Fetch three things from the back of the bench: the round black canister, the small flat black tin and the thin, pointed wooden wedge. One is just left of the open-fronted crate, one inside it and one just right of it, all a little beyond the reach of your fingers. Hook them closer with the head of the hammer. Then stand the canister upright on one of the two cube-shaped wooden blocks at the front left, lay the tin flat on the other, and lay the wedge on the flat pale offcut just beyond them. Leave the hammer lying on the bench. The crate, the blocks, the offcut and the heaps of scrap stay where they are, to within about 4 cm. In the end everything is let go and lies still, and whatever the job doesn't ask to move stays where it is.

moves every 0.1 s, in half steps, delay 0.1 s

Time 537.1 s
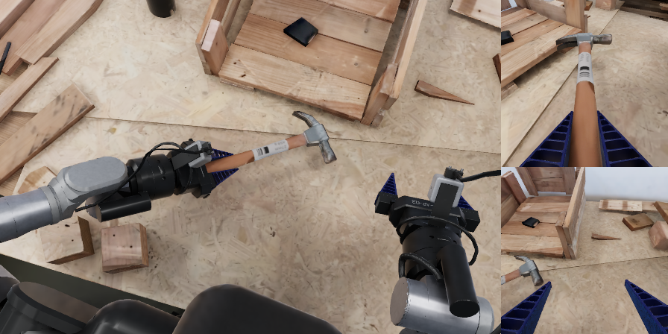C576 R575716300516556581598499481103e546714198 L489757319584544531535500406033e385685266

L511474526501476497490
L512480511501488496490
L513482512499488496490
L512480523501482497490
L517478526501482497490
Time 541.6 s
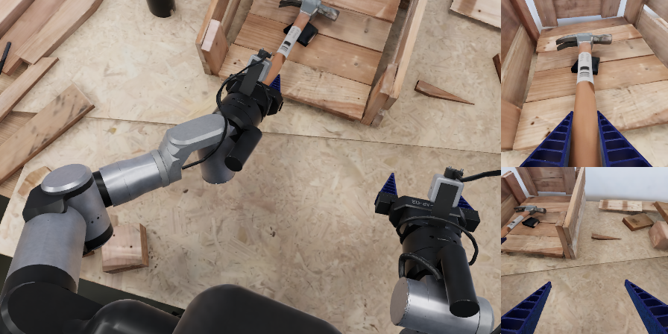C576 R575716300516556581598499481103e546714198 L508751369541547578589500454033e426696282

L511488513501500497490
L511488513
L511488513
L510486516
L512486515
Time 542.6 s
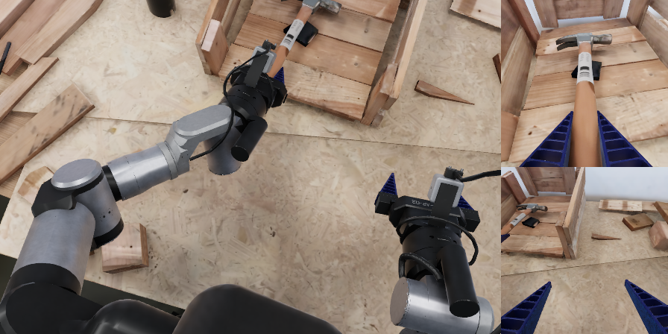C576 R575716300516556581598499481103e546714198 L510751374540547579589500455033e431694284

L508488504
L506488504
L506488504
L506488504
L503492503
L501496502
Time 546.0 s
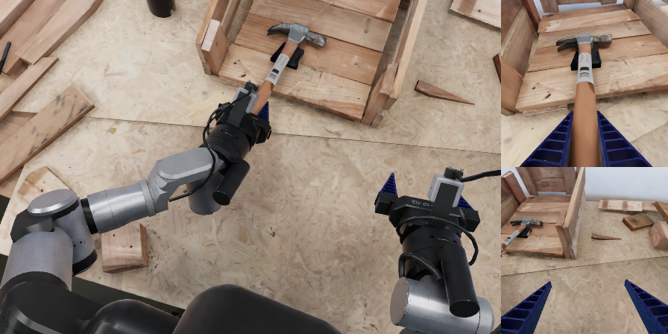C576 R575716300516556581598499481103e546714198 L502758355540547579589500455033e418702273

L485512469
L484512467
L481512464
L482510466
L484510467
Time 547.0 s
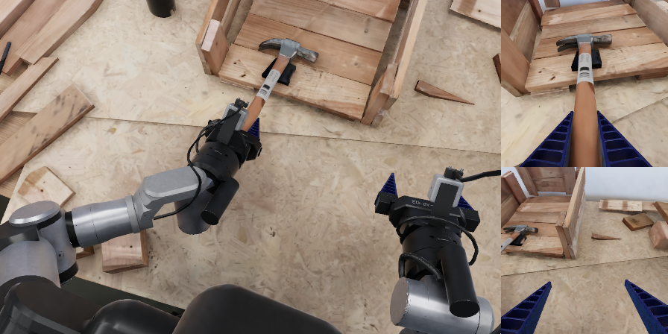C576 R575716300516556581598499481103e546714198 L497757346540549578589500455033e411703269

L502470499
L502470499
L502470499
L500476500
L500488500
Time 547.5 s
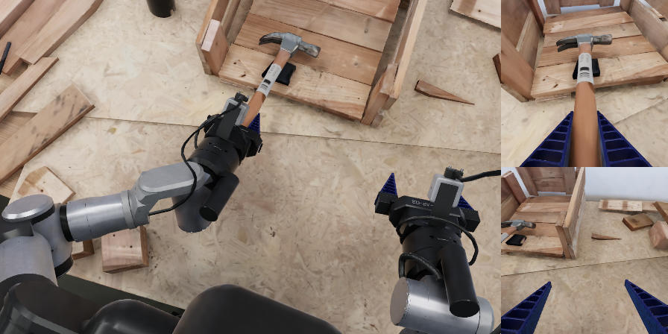C576 R575716300516556581598499481103e546714198 L497749346540549578589500455033e409700271

hold
hold
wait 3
L502494506e500492511
L505478520498502501490e498476530
L503454539501502502490e497456552
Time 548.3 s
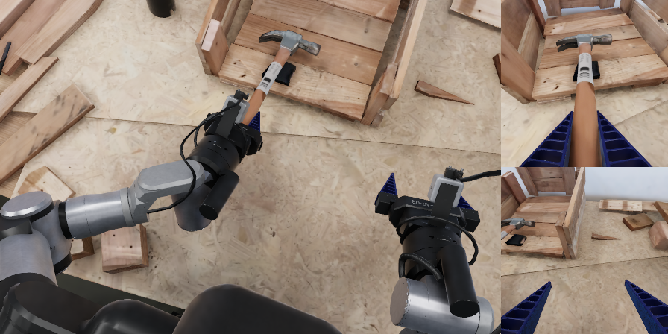C576 R575716300516556581598499481103e546714198 L497748347540549577589499455033e409698273

L500428559505502502490e495432570
L494406572505500502490e494410579
L480386583505496502490e493392577
L467368588507490502490e490378567
L454358586509484501490e489372553
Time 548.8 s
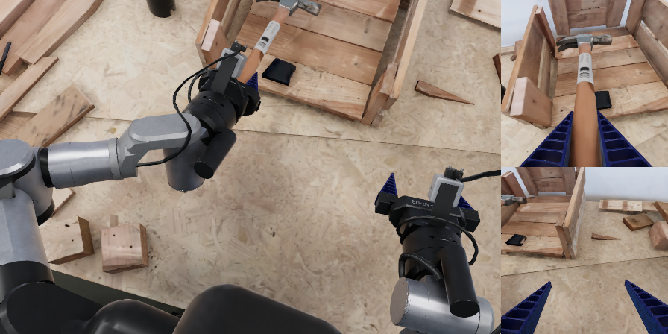C576 R575716300516556581598499481103e546714198 L495727363538549579590501456033e407678289

L445356579508482499490e485376535
L440362565506480498490e483386519
L439378551505480496490e483404506
L451406534505484496490e484428497
L467444520503490497490e488458496
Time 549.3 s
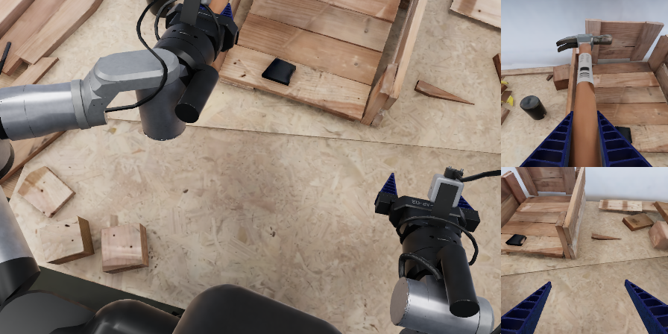C576 R575716300516556581598499481103e546714198 L481694379526545586596500471033e404651297

L484478510e495484498
L493496505
L495500504
L495498504
L495498504
L495498504
L497500503
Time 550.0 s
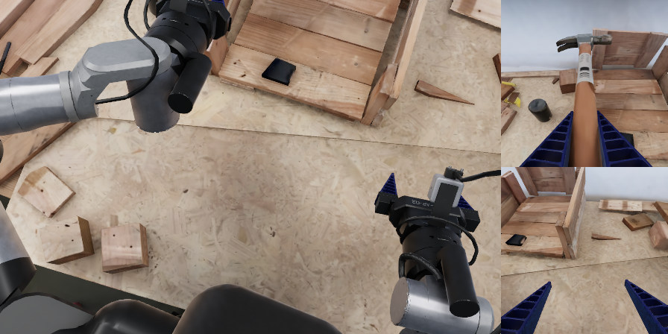C576 R575716300516556581598499481103e546714198 L478689380524544587597500474033e402646296

hold
hold
L494512508499498498490e503504501
L479546531499494496490e505516502
L453594554497488497490e508532504
L425638564493486498490e510542503
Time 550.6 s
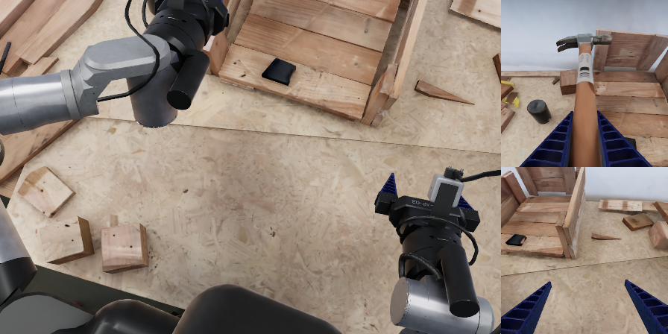C576 R575716300516556581598499481103e546714198 L476694385523543587597497476033e403648296

L405660561492486501490e508548499
L391664547492490507490e508550497
L391650528491494510490e507546495
L405620514493496509490e504538494
L436576505496498508490e503526497
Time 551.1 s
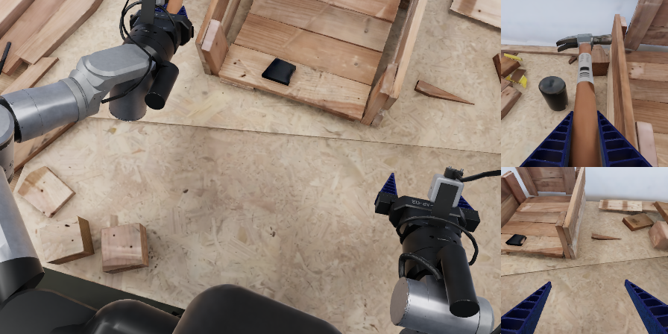C576 R575716300516556581598499481103e546714198 L454731397516549586599497484033e405659296

L473534501e502512499
L494508500
hold
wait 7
L497514499
L497526499
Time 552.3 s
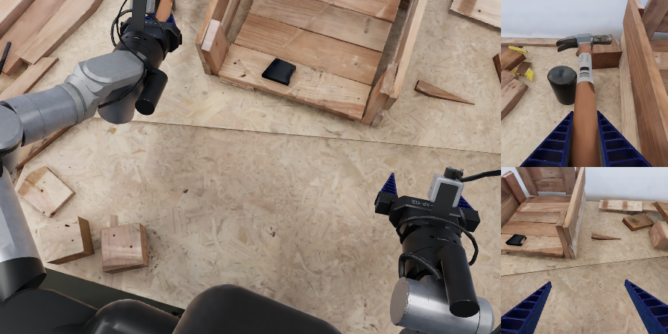C576 R575716300516556581598499481103e546714198 L449738397514550585599500484033e406662296

L499532498
L500528500
L498528501
L498530501
L498530501
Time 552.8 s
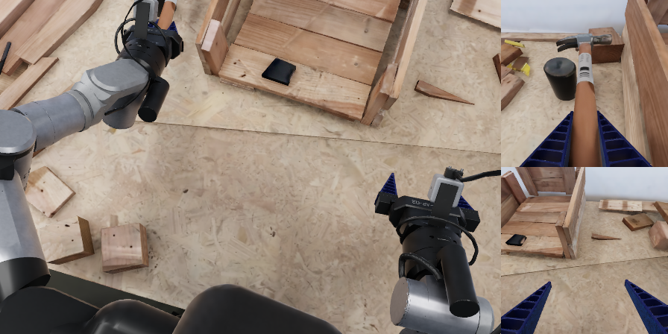C576 R575716300516556581598499481103e546714198 L449745397514550585599500484033e408667295

L498526501
L496526501
L496528501
L498530501
L498530501
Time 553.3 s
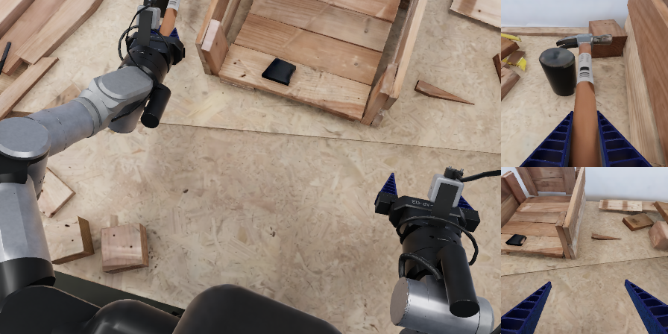C576 R575716300516556581598499481103e546714198 L448752397514550585599500484033e411673294

L496530501
L496530499
L496530499
L496526499
L496528499
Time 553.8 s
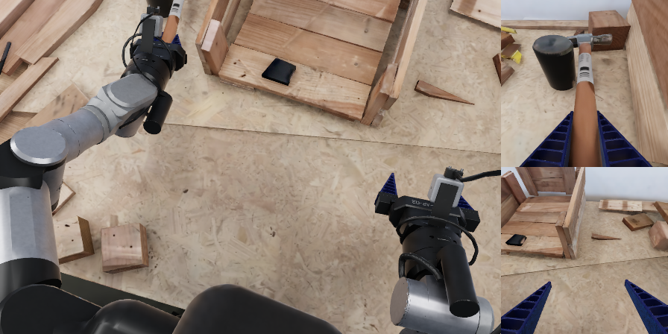C576 R575716300516556581598499481103e546714198 L449760397514550585599500484033e416679293

L496528501
L497532499
L494530500
L494524500
L491516493
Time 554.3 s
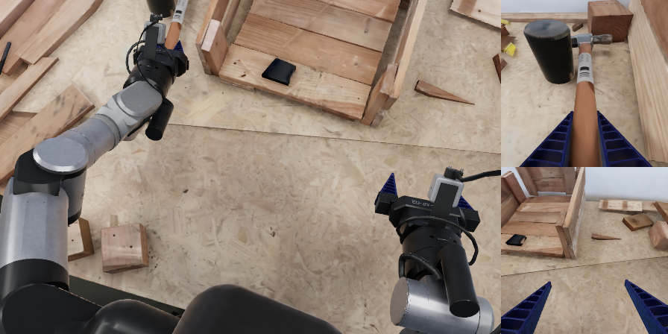C576 R575716300516556581598499481103e546714198 L449767397515550585599500483033e421685290

L492512484
L494508477
L497502473
L496502470
L495504468
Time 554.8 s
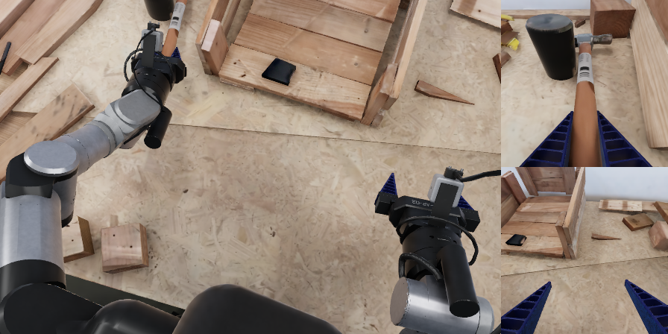C576 R575716300516556581598499481103e546714198 L447768393514550586599500485033e417685289

L496504476
L496504476498502501490
L493502473
L493504475498502501490
L495504474
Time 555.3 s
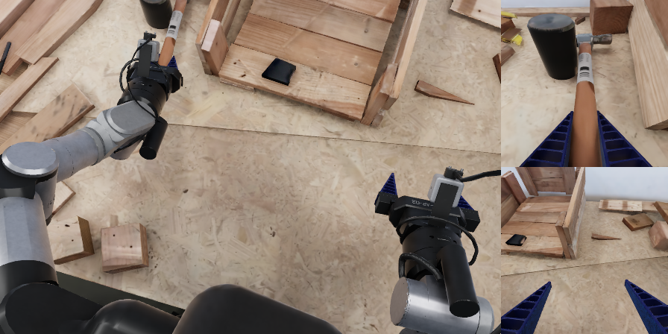C576 R575716300516556581598499481103e546714198 L445768387514550585599500484033e410683288

L494502470499504498490
L491504467
L492504471
L493500473500502500490
L492498471
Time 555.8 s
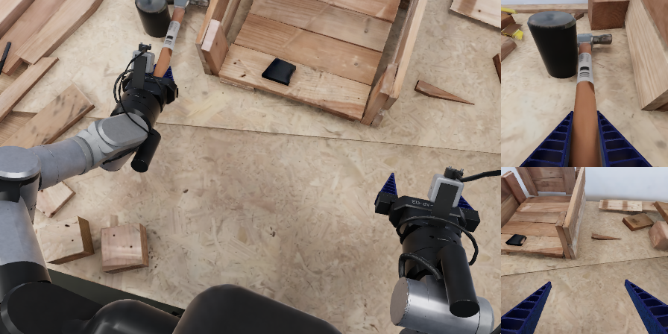C576 R575716300516556581598499481103e546714198 L443768380516551585598500481033e404682286

L491500469
L492500471498502501490
L492500471
L489500470500504500490
L493502475
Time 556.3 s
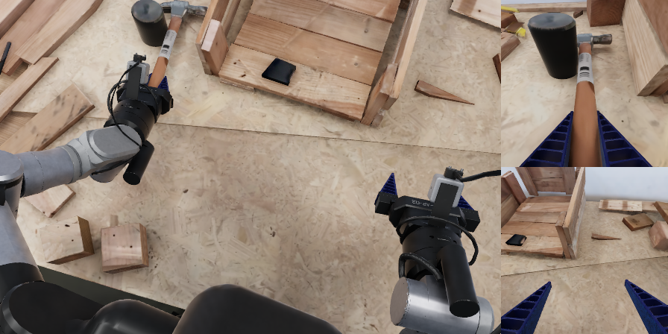C576 R575716300516556581598499481103e546714198 L441767374518551584598500479033e398680284

L493502475
L493500475
L490500472499502498490
L489500470
L489500470
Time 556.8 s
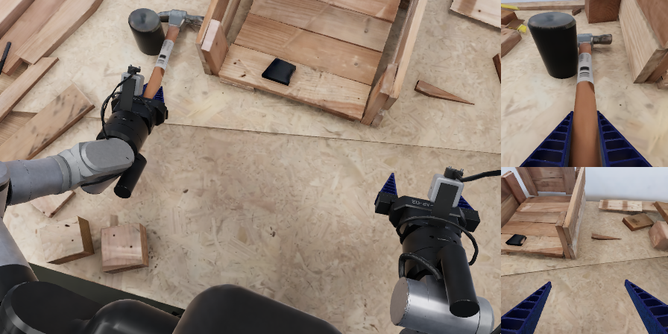C576 R575716300516556581598499481103e546714198 L439767367519551584597500478033e393679281

L491500469500502500490
L493498479
L492500477
L491500474500502500490
L489500470
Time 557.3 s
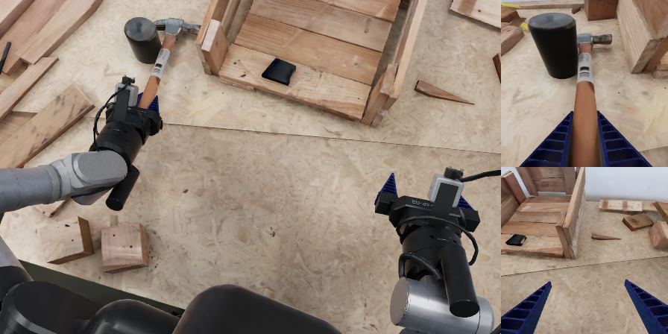C576 R575716300516556581598499481103e546714198 L437767361521550584597500476033e389677279

L488500470497502499490
L489502468
L489502468498502501490
L493502475
L491502475500502500490
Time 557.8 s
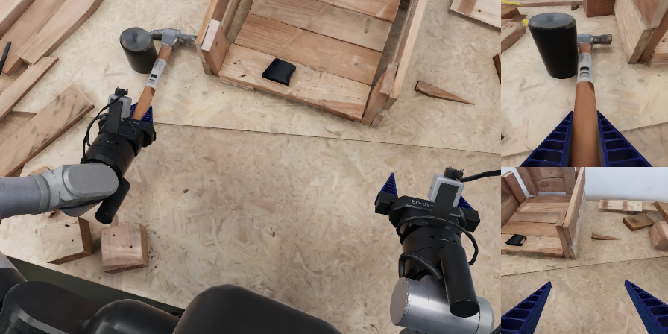C576 R575716300516556581598499481103e546714198 L434766355522551583597500475033e386675276

L490500472
L487502469500502500490
L489502468
L487502469498502501490
L489502468
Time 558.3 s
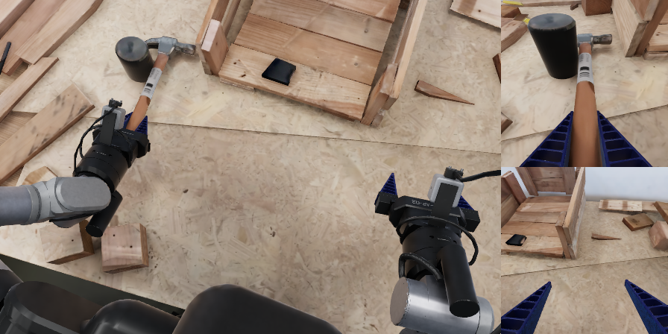C576 R575716300516556581598499481103e546714198 L432766349524550583596500473033e383674273

L490506472497502499490
L490506472
L489498474
L487500469498502501490
L489502468
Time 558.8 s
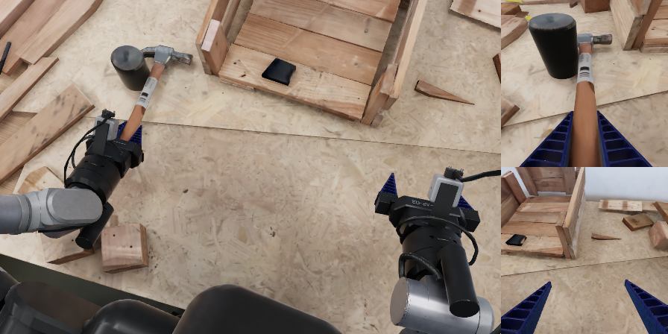C576 R575716300516556581598499481103e546714198 L429766343525551582596500471033e380672271

L487502469500502500490
L487500469499502498490
L490502476
L491500475498502501490
L492498471
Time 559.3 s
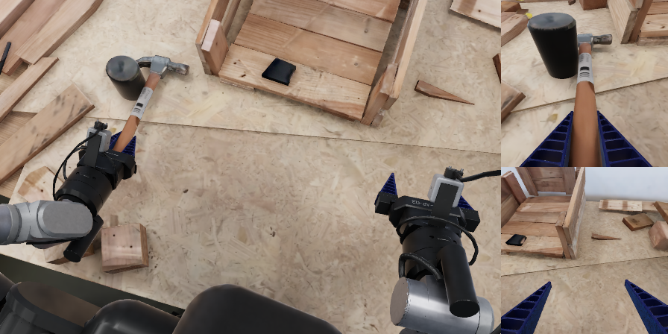C576 R575716300516556581598499481103e546714198 L426765336527551582595500469033e377670269

L489498470500502500490
L491500474
L497490486
L503480497
L504472501
